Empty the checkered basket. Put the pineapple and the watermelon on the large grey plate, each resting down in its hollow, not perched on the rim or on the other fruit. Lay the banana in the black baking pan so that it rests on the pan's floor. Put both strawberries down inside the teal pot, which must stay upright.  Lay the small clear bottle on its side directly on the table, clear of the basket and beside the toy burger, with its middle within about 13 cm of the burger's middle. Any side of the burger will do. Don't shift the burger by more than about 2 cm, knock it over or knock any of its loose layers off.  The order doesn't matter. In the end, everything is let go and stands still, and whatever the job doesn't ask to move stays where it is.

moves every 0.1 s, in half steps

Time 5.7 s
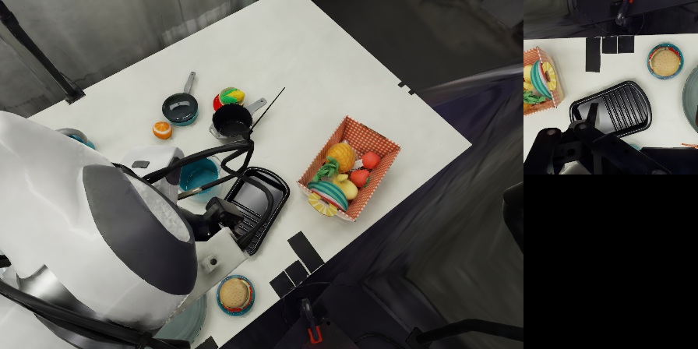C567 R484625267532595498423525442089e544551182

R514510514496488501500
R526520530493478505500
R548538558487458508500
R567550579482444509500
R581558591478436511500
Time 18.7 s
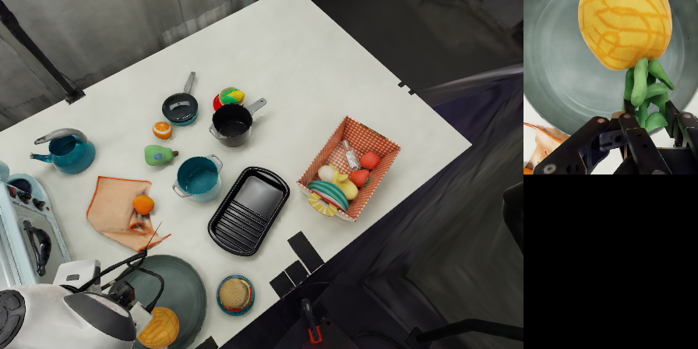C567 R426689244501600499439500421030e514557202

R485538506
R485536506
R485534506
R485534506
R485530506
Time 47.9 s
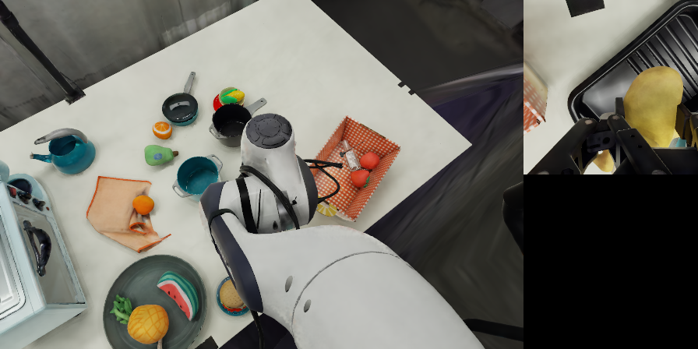C567 R501689307498600500406498467046e531556213

R463560507501516496490
R484536512501512496490
R496518516500510498490
R498508516500508498490
R498508516500508498490
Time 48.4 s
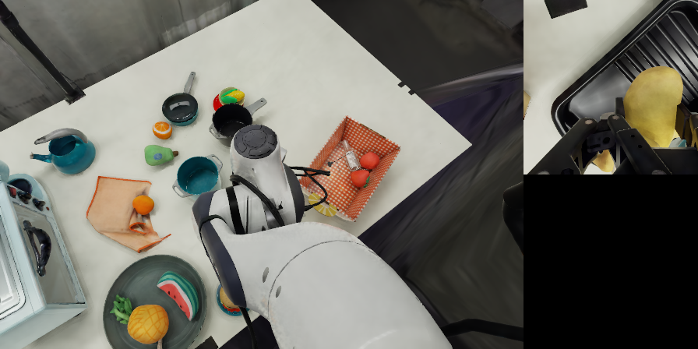C567 R498694306499600500405499469046e527558216

R498508516500508498490
R498508514500506498490
R498508512
R500506510
R501504506
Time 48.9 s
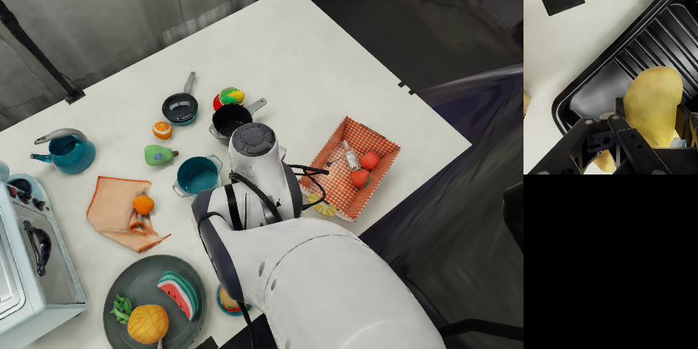C567 R498695308499600500404499472046e527559218

hold
hold
hold
R501498496
R501498496
R501498496
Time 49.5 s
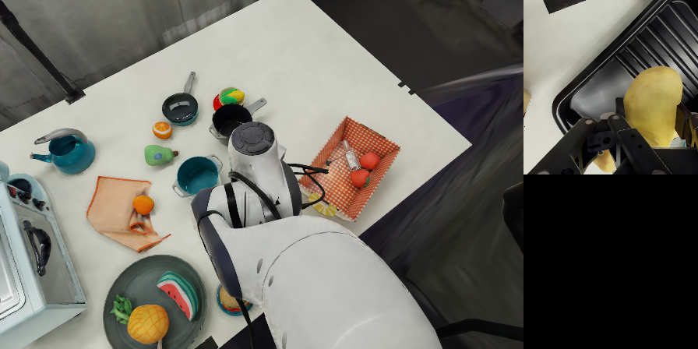C567 R498695309499600500404499472046e526559218

R501498496
R501498496
R503498496
R503498496
R503518496
R501534496
R501538496
R500544498
R498544500
R496542499
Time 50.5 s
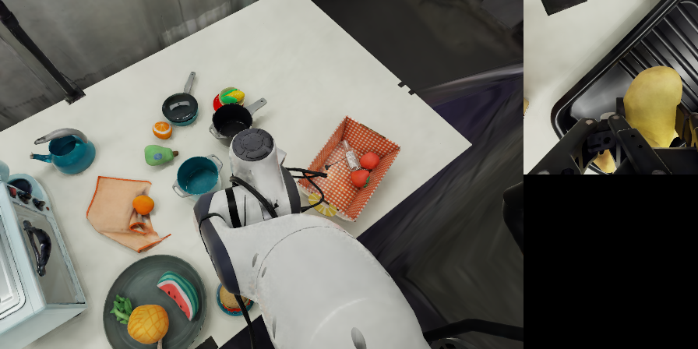C567 R499700308501600500404501473046e524561221

R494534499
R492530499
R492526499
R492526499
R492528499
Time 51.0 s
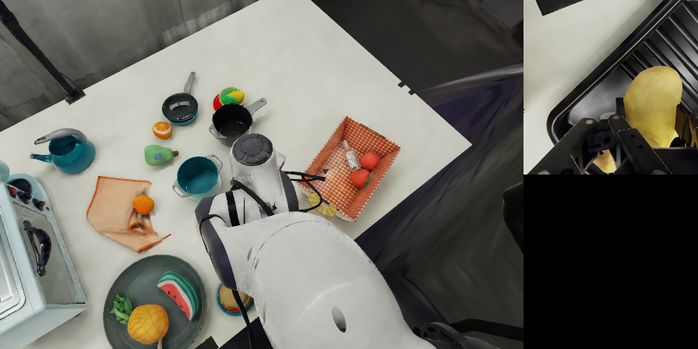C567 R499704308501600500404501473045e523562223

R492526499
R492522499500498502520
R494516501500498502520
R494512501499498504520
R492508501499498504513
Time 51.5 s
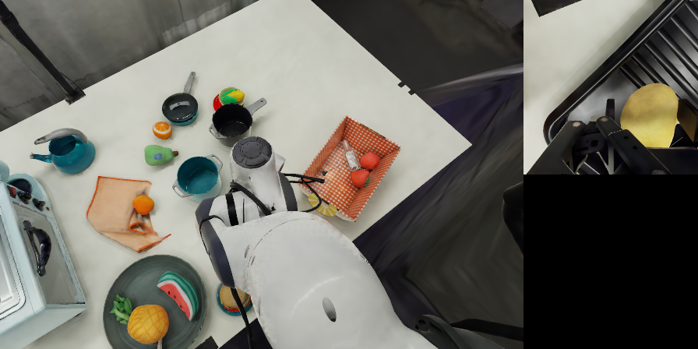C567 R499706308501600500404501474063e522563224

R492508501
R492508501
R495508503
R499506504
R501504504
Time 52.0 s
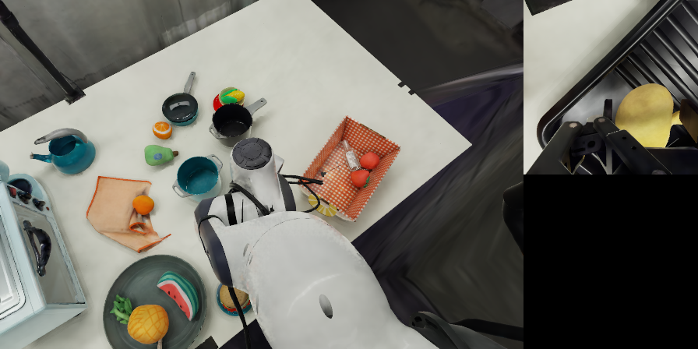C567 R498707308500600500404500473065e522564224

R501502504
hold
hold
hold
hold
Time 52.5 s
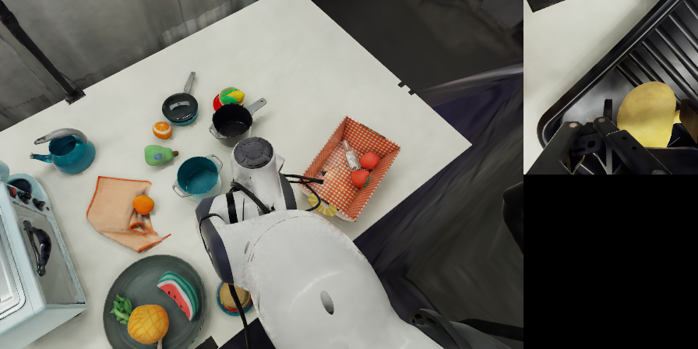C567 R498707308499600500404499472065e522563225

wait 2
R500472498
R500442498
R503394496
R505350491
R522320491
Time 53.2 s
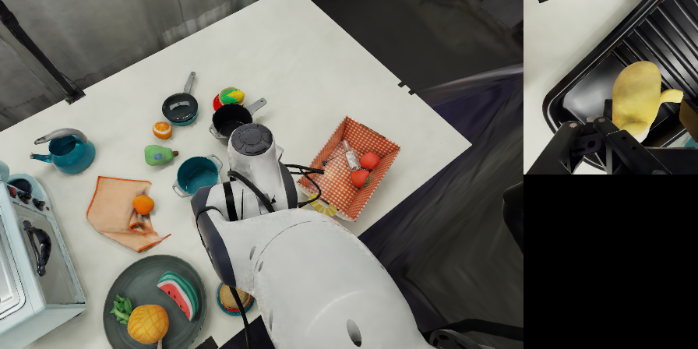C567 R496696311498600500404498471065e525561220

R536308489
R568338494501490496500
R597372500501478494500
R624418511499460494490
R641448517497446493490
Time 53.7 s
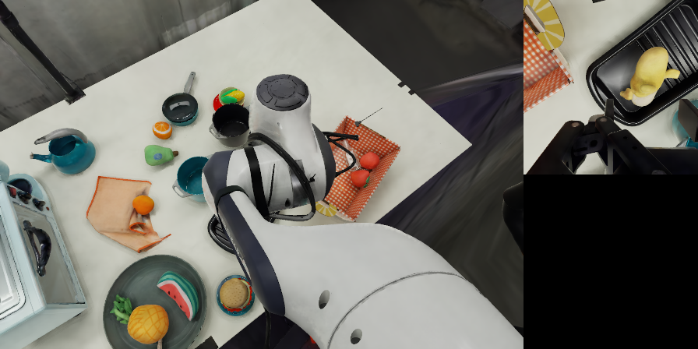C567 R508670314497600501409498459059e535554208

R656470527497436493493
R665480533497432493500
R665488535497430493500
R662494539497428495500
R656504542497432495500
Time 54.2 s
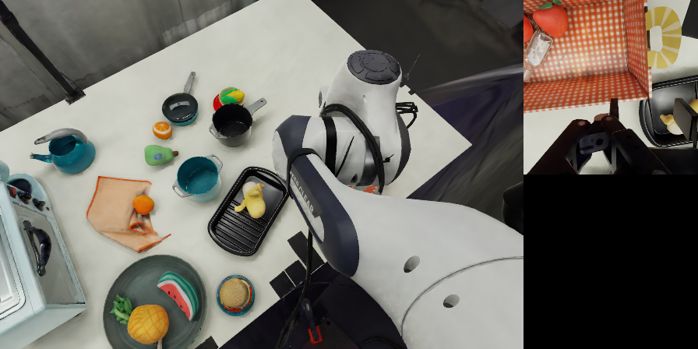C567 R539666322499600502435501424055e540554210

R649512545496436497500
R645520546494446497500
R641526545494452497500
R617528540494462497500
R596526535494470497500
